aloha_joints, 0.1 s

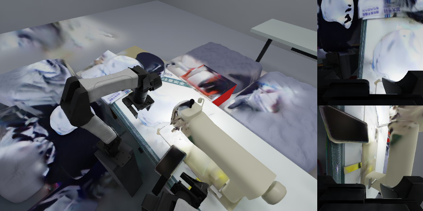R joints 101 116 83 -74 53 25, 72 -71 290, 82 -3 -57, 56 -8 82, 73. L joints -12 77 64 -79 -20 -92, 207 339 317, 5 33 -94, 99 -17 -1, 74. Camera -118 -3 922, 53 38 -76, 60 -80 1
[-0.213, 1.339, 1.126, -1.378, -0.343, -1.610, 1.00, 1.755, 2.027, 1.444, -1.300, 0.934, 0.440, 0.98]

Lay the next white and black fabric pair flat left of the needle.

done
